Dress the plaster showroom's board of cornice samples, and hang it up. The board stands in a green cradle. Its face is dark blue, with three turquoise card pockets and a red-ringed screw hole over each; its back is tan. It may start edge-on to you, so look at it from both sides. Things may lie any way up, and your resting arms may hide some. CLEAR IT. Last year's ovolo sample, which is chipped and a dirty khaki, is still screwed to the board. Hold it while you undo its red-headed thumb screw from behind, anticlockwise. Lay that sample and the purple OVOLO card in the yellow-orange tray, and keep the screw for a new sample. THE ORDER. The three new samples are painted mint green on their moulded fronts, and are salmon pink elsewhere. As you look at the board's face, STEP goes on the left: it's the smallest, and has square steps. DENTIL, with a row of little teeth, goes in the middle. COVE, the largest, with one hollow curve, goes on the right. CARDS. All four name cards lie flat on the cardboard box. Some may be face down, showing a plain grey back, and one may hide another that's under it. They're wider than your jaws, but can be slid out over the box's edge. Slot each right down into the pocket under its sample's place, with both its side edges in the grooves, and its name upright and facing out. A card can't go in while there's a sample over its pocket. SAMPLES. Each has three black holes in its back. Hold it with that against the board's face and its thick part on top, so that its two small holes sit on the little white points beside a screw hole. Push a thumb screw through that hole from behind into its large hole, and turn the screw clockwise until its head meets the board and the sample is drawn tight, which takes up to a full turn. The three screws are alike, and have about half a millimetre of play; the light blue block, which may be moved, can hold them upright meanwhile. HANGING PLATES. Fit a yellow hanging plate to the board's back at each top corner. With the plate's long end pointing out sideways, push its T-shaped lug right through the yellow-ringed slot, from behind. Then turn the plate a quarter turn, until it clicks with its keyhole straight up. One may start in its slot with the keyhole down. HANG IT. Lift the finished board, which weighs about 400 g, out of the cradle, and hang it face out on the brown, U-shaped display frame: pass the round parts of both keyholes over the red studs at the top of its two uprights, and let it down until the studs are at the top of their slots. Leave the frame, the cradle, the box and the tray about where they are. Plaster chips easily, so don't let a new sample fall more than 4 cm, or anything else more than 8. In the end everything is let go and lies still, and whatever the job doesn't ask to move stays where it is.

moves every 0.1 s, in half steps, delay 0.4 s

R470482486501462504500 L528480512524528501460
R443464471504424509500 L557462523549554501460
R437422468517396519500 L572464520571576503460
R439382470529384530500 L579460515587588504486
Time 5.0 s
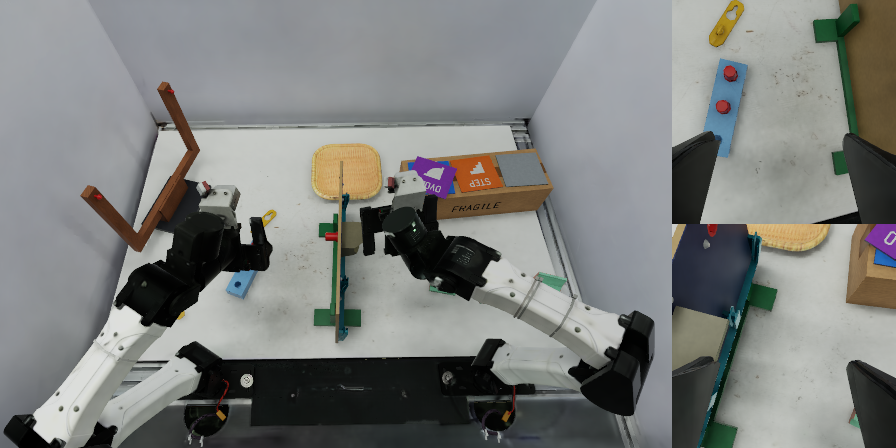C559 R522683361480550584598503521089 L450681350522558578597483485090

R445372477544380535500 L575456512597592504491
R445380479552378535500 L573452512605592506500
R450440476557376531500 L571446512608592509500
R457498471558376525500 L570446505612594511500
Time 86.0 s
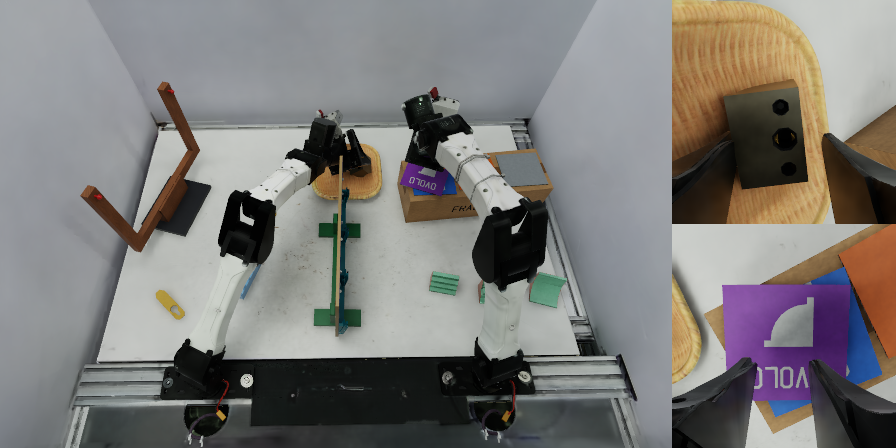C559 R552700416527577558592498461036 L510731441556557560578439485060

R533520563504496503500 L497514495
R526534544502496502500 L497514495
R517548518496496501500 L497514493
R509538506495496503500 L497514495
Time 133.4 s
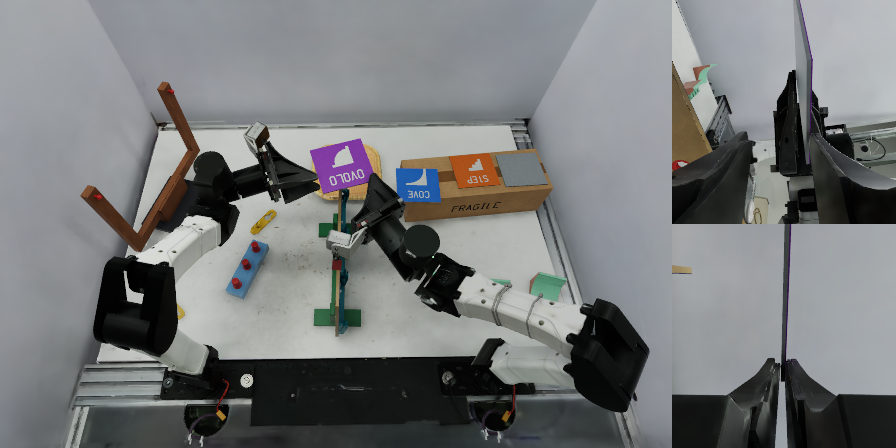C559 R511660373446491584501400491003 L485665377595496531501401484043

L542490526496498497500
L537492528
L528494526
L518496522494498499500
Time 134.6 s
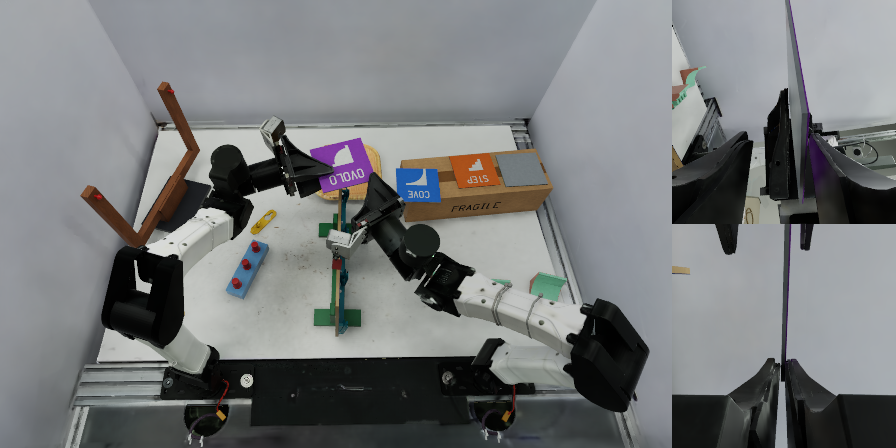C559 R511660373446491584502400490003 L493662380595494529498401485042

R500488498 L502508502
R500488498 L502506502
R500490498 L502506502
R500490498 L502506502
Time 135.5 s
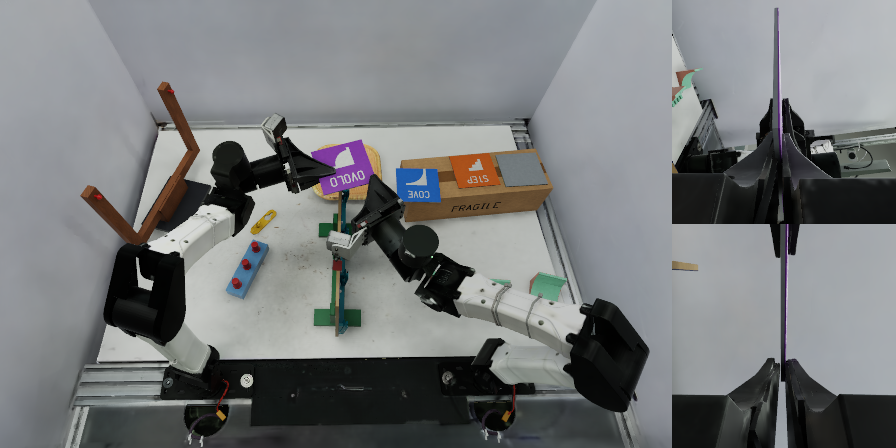C559 R511661374446493584500400492003 L494661381595494530498401488003

R498490498 L500506502
R498490498 L500506502
R498492498502498502522 L500506502
R498492498502498502522 L500506502
R498494500502498500519 L498506502
R498510502 L494506497
R495512503 L494506499
R496510501 L494506497
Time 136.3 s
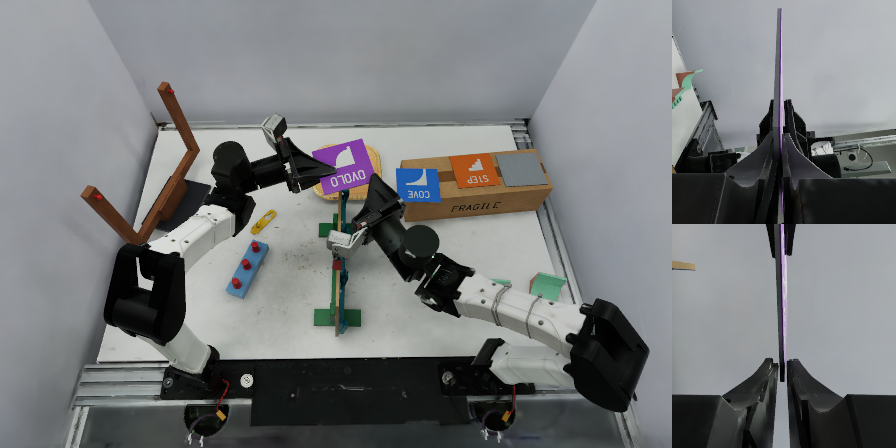C559 R512660373447491584502400490014 L494661381595494531498401487003

R496510501 L496504497
R499514504497502493500 L496504497
R503516505497504493500 L499502496
R517518485497504493500 L499516506491498504498
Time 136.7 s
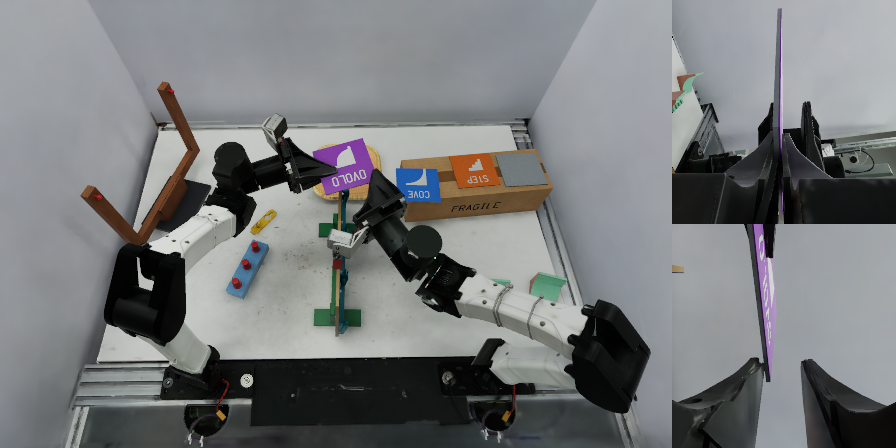C559 R512659373446489584503401489025 L495661381595494531498401487003

R531522463496504491500 L499532516482492507498
R545536446491506492500 L493520546473474513498
R557540438487508495500 L486502575466454516498
R560526473473522505521 L477478608462432519498
R559544513452536505521 L472440623470422521498
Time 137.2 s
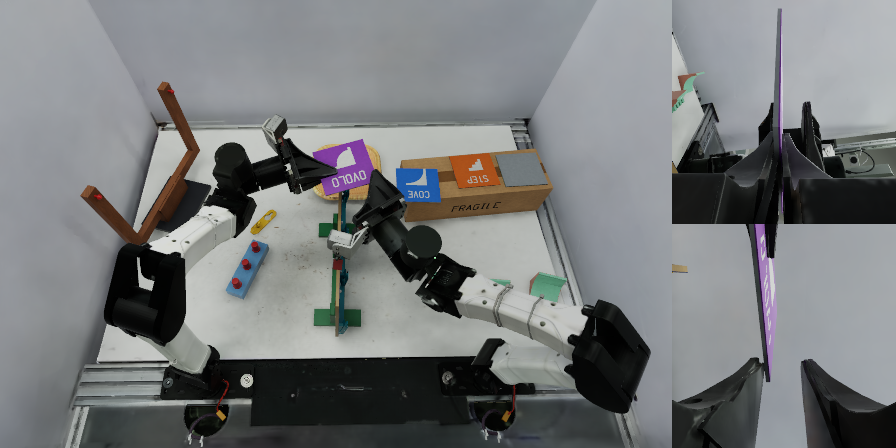C559 R512660372446491584502401490025 L495662381595495531499401488003

R554522549435550520515 L467436628471414523498
R558474560429558539500 L466454624466412526498
R565480563423566550500 L471474621463412523498
R578512562418572554500 L472490625461412521498
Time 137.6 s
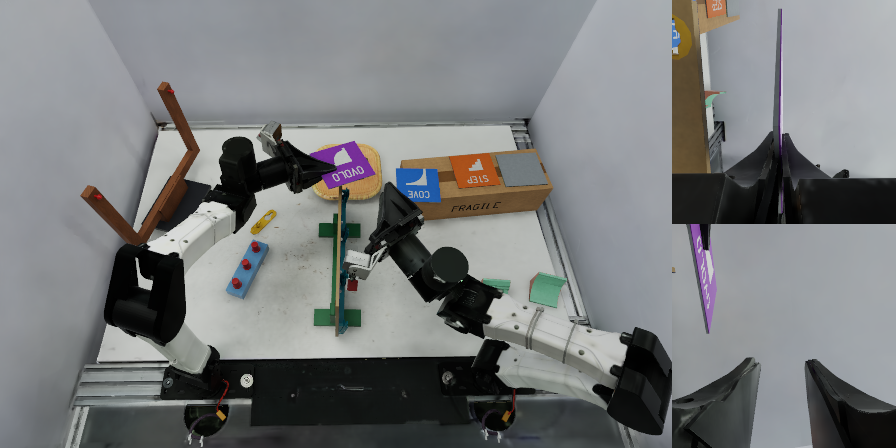C559 R517654361444485581511401490038 L493669392586513549510401508003

R584566561411574548500 L485486630473420511498
R585600557404574545500 L498474628487428502498
R589602546404574545500 L502514598497442495498
R593590534405574547500 L499556569500454492498
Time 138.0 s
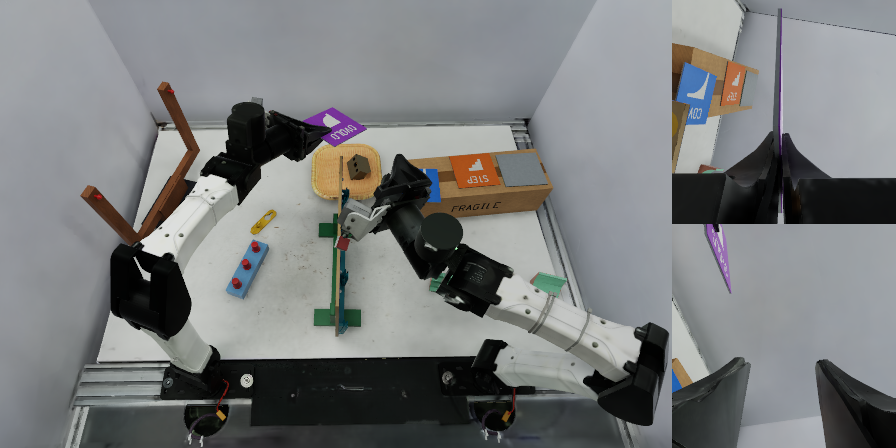C559 R520641368459496591536408512045 L489663410557532576518405526003

R588574529409574552500 L492596541500466490498
R578564527412570556500 L495604538505472487498
R564558557429564562500 L502604541509476485498
R556554582444560567500 L512598545511478484498
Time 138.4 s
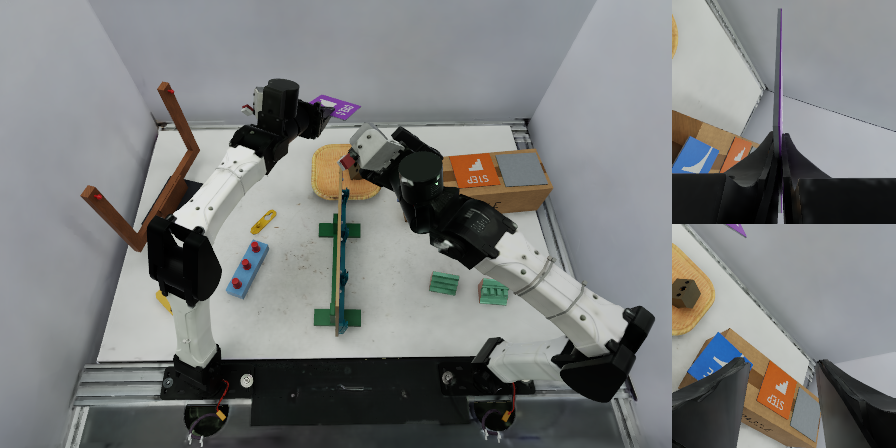C559 R526642379482523596567432529045 L490669427529545585518411541003

R551614561450550549500 L518592542514480482498
R547664533451540533500 L521594541514482482498
R543710498450528519500 L518576532514486482498
R534700494460524517500 L517558528514488482498
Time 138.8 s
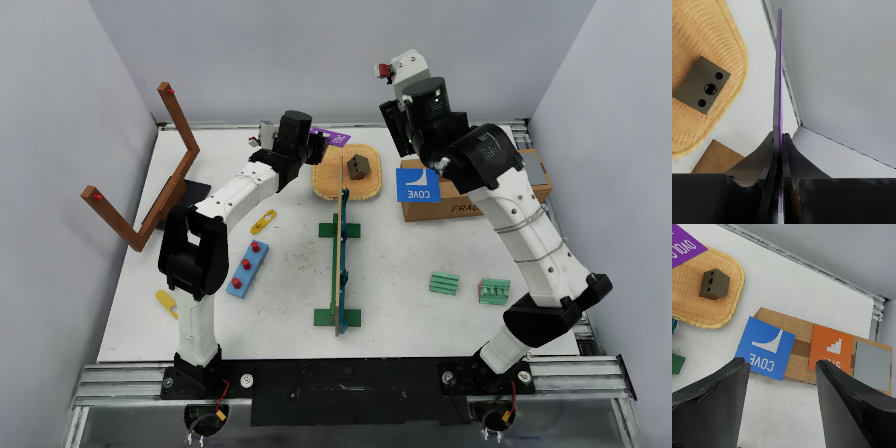C559 R534640392495545589593470520045 L486697429515554582518416552003

R537676499473524515500 L517516526518490481498
R544664504477526514500 L520492524518492481498
R547644499478524508500 L515502515511494484498
R548626493479522502500 L514510513509494485498
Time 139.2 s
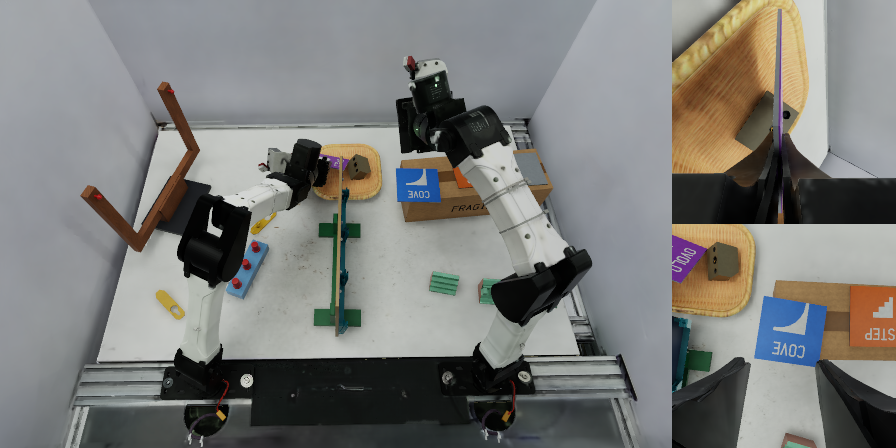C559 R538663399499565576599492509045 L486722431510558581517419556003

R540580491486516497500 L511522506505494487498
R534550490489514496500 L509532504500494488498
R532528490491512492500 L508530500498496489498
R533526486489512492500 L509528498496496491498
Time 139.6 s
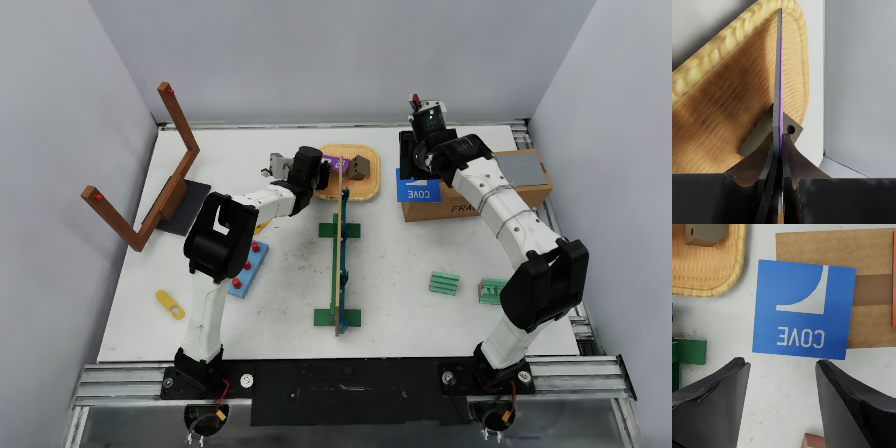C559 R541688399498574567600501502045 L487724433510553584515416552003

R538528483488510490500 L507526495493496493498
R538530481488510490500 L507526493491496492498
R536530481488510490500 L505526493491496492498
R528526479488508490500 L505526493491496492498
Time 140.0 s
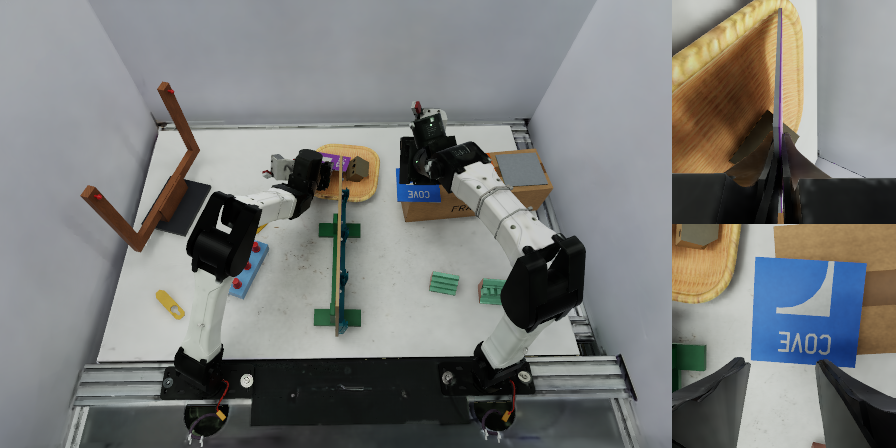C559 R541692400497574567600504500045 L488725434510549586513413548003

R519516483492506490500 L505526493491496492520
R512506490495504493500 L505524493491498494520
R507504495 L505518493493500497517
L507478503505502495500
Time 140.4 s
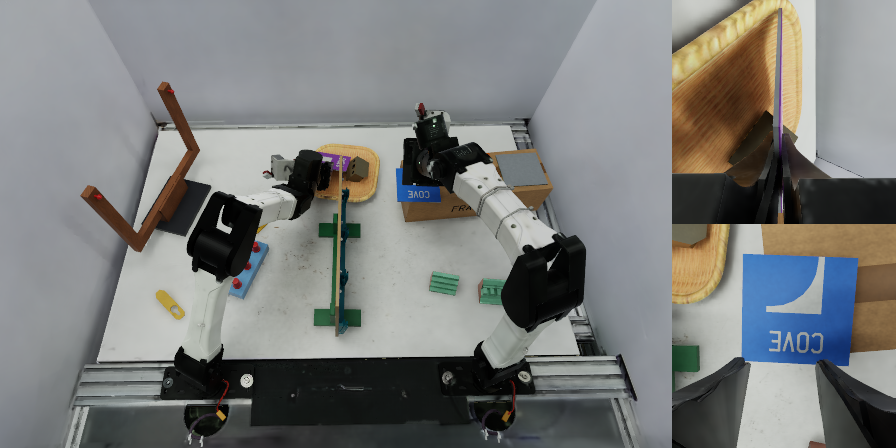C559 R544695400499576565600503497045 L488725434510549587512413548003

L512448512513502494500
L510452512511502494500
L510452512511502496500
L506470501502502498500
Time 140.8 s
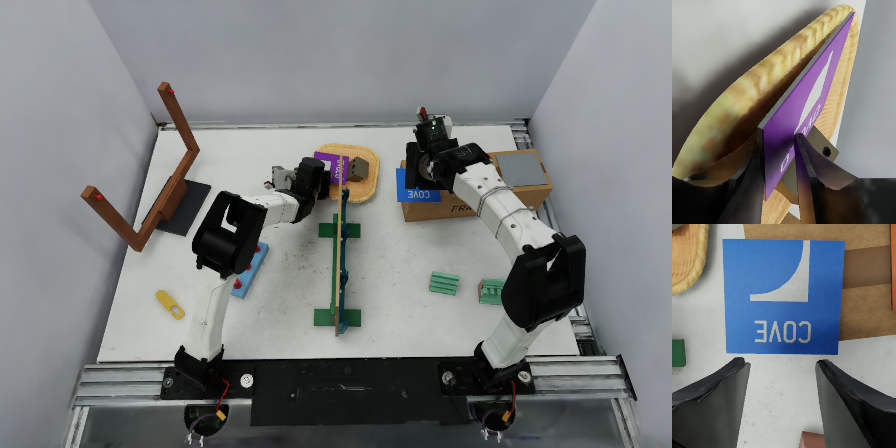C559 R546696398504578563600499495045 L487735432508557582511418556021

L500488492494502501500
L497496485483500503500
L496500481473500505500
L498490489473498503500
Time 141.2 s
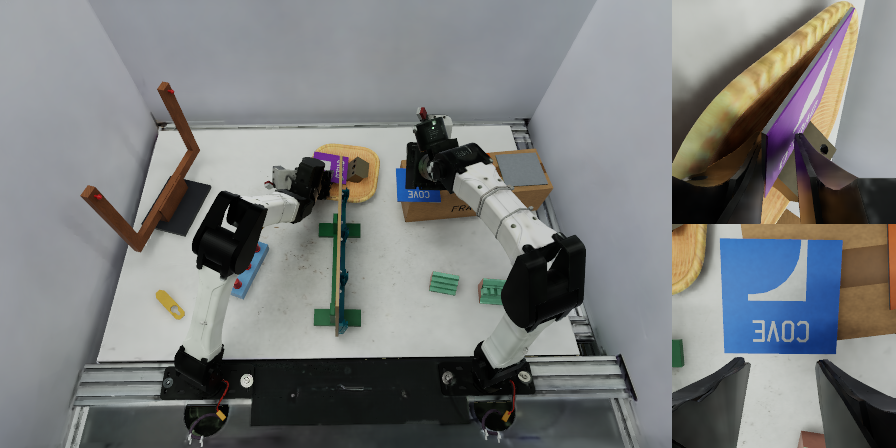C559 R546696398504578563600499495045 L487735431509557582511418556021

L500482498477498502500
L500482502485498501500
L497484504492498500500
L495490503
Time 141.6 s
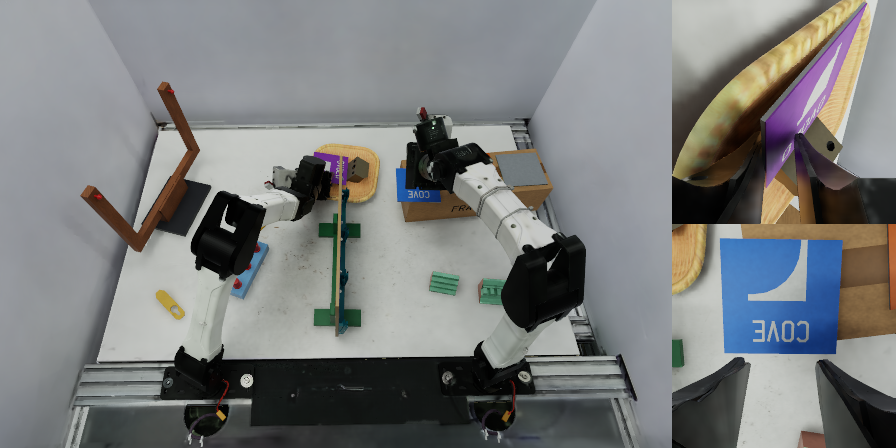C559 R546696398504578563600499495045 L488735430509563577512422562021

L495490505
L496484509
L498482512
L498482512
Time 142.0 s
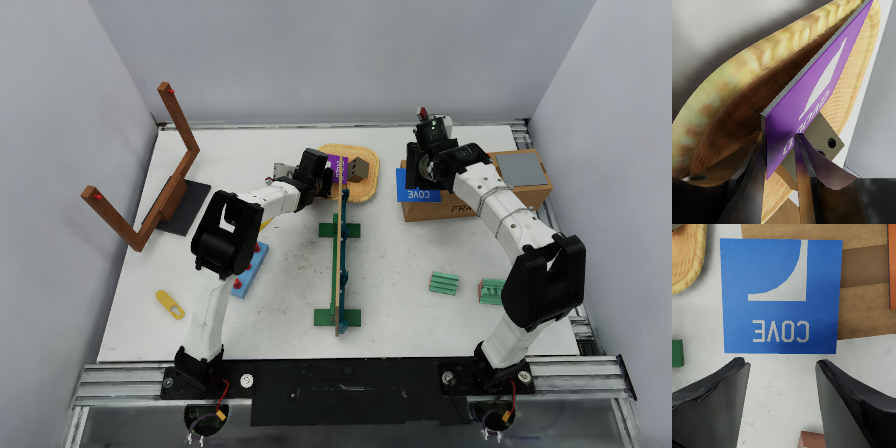C559 R546696398504578563600499495045 L488735429509569572512427568021

L496488509
L495494505
L495496503
L498496502
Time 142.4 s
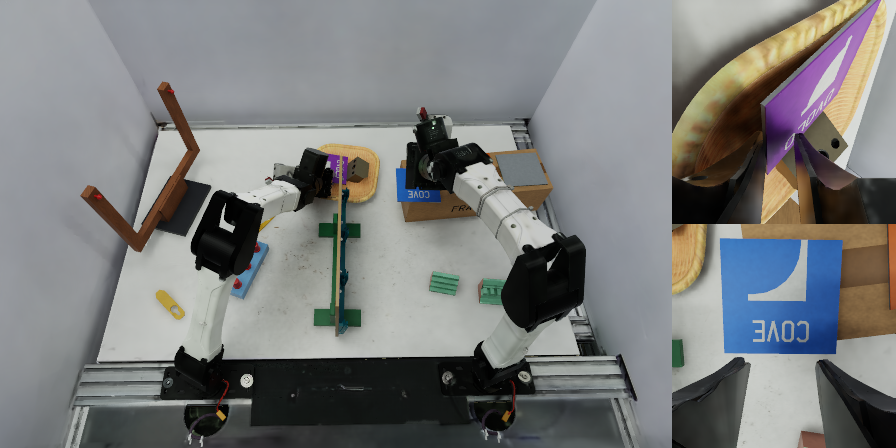C559 R546696398504578563600499495045 L488734429509570571512428569021

hold
hold
L500496502
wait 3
R499506516498498500490
R498514530496498499490
R499522559494496501492
R501522582494496501500
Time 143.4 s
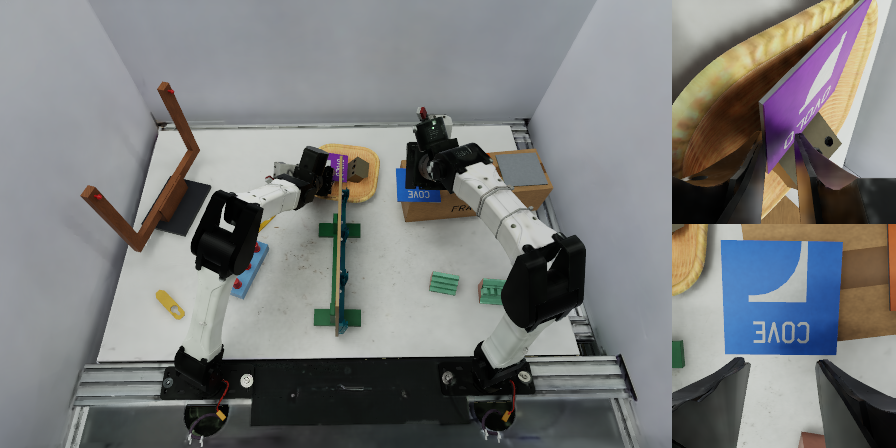C559 R546696398504578563600499495045 L488733429509569572512428568021

R499504567
R500502565498494500500
R498502565496494499500
R497496558498494500500
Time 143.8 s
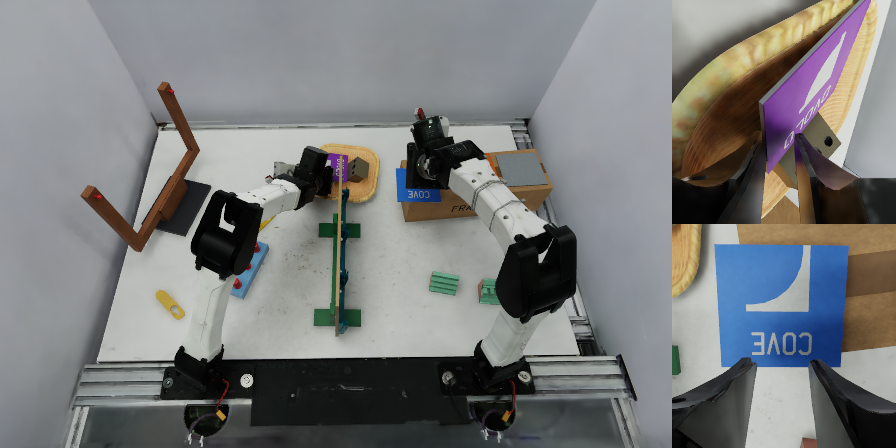C559 R546701402505580560600499494036 L489733429509569572512428568021

R496506562498494500500
R505512560498494500500
R502504562
R502516541498494500500
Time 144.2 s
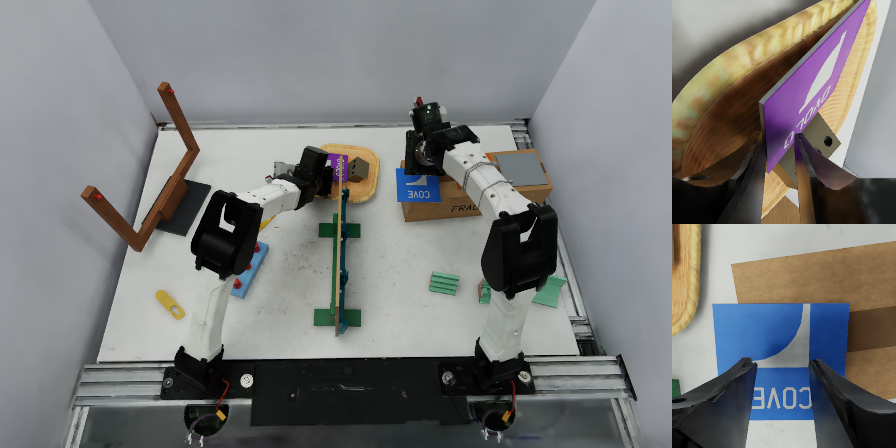C559 R546703414504580559600500494036 L488733429509569572512428568021

R502530511494494499500
R500520500496494497500
R498510500
R498512500
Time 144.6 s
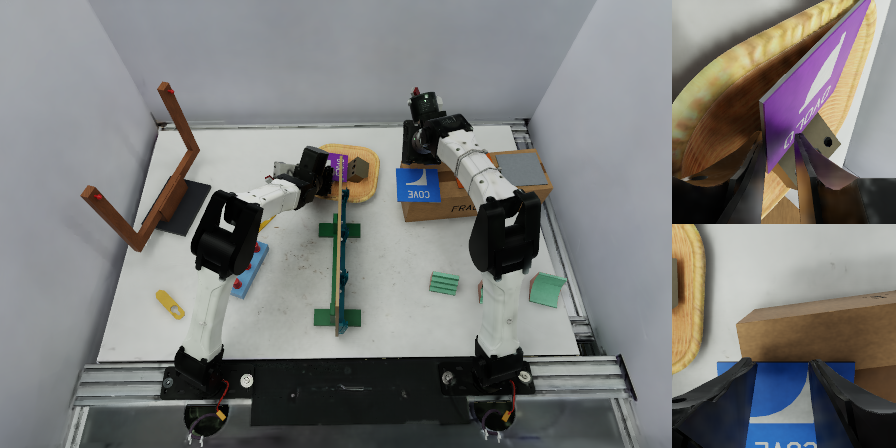C559 R546707424504581559600500493036 L488733429509569572512428568021

R500516500
R500520498498494498500
R500522498498494498500
R500516492498490498500
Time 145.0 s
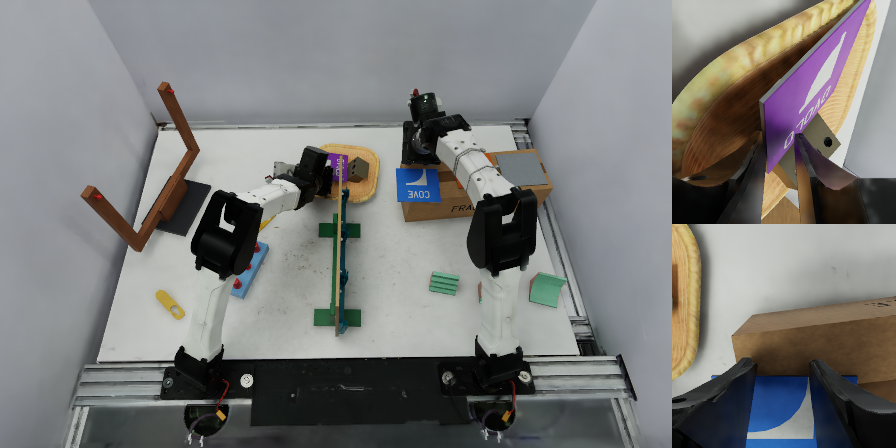C559 R547709425503581558600500494036 L488733429509569572512428568021

R499510485498488498500
R501510472496484499500
R506510460494480499500
R508510449493480497500
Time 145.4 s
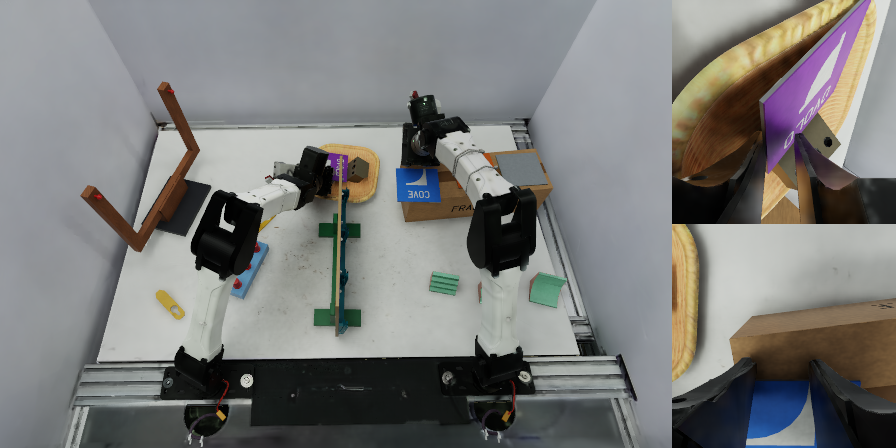C559 R546711425503581559600500494036 L488733429509569572512428568021

R512512439491478496500
R512514437487482495500
R514516439485484495500
R511504453484488497500
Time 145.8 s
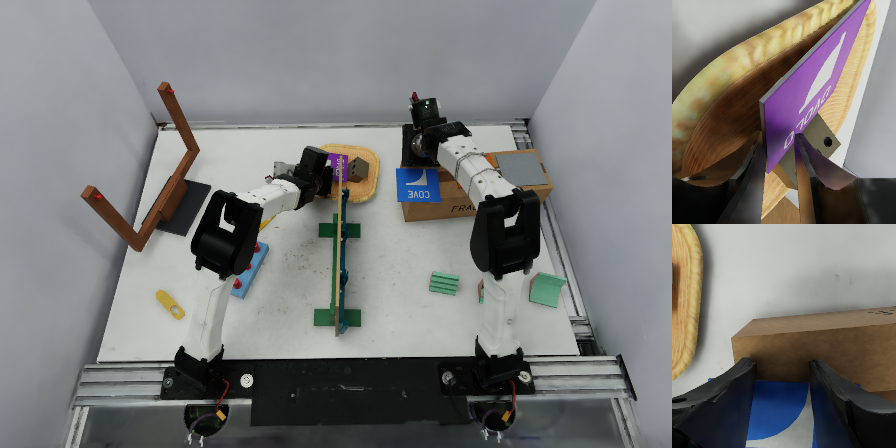C559 R546711425501579562600500499035 L488733429509569572512428568021

R509492463487490495500
R508480471488492498500
R506468477489494496500
R507462465491494496500
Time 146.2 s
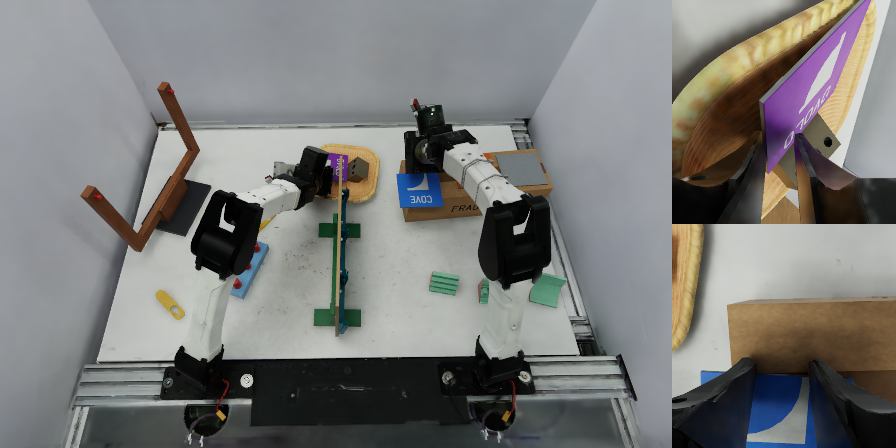C559 R547711420497579562600500505035 L488733429509569572512428568021

R507458463494494497500
R505462462498494500500
R504460466
R504460466
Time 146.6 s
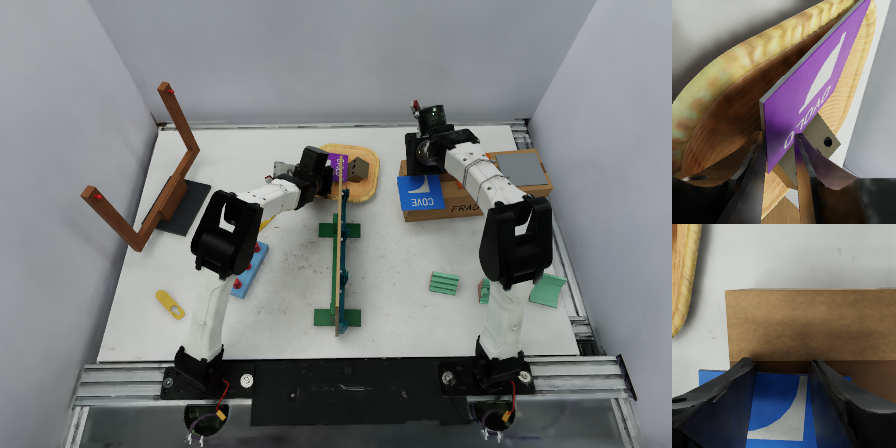C559 R548710417497581559600500506035 L488733429509569572512428568021

R502468468
R502476466
R502476466
R504474466
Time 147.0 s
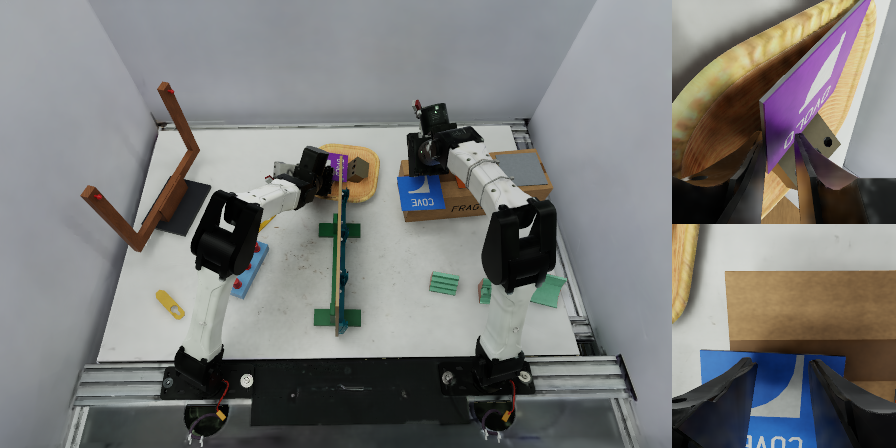C559 R549707415497582558600500506035 L488733429509569572512428568021

R504472468
R503476474
R502480478
R501484482
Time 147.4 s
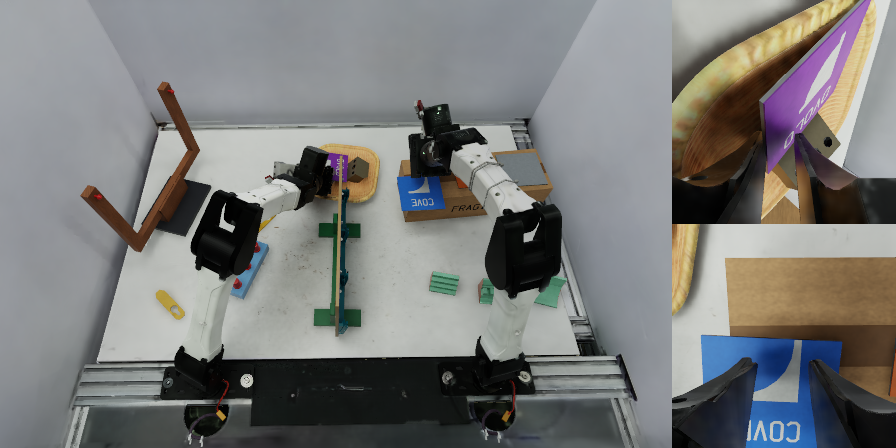C559 R549706412497582558600500506035 L488733429509569572512428568021

R501486482
R501486482
R501486484
R500488490
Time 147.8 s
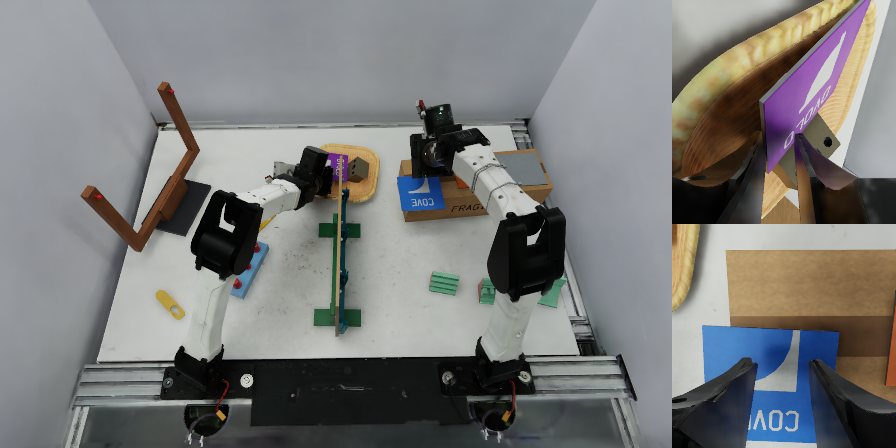C559 R549704411497581558600500506035 L488733429509569572512428568021

R499494494
hold
R500504500
R500504502
